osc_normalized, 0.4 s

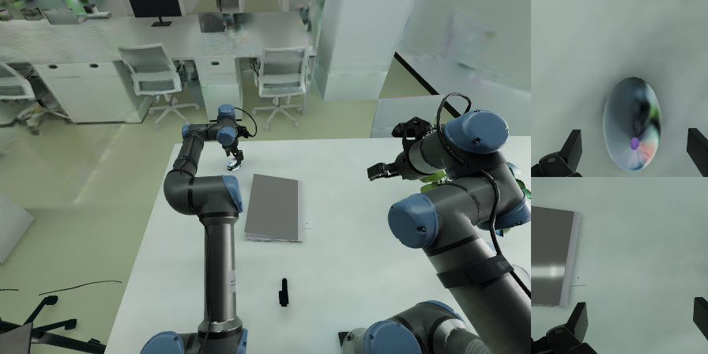R 380 -339 421, 47 0 -88, 0 -100 0, 88. L 871 170 44, 0 0 -100, -75 -67 0, 88. Camera -64 18 935, 67 -1 -74, -4 -100 -2

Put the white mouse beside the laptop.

[0.000, 0.000, 0.000, 0.000, 0.000, 0.000, -1.00, -0.004, 0.003, -0.140, 0.001, 0.002, -0.047, -0.73]
